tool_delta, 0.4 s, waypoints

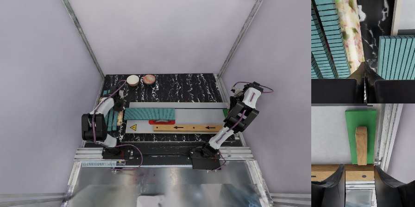R 545 844 473, 0 99 17, 100 0 -1, 47. L -289 894 521, 1 93 37, 100 0 -2, 0. Camera 979, -2 84 54, 100 2 0

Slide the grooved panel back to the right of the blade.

R500500500500500500501 L488503509500496500500
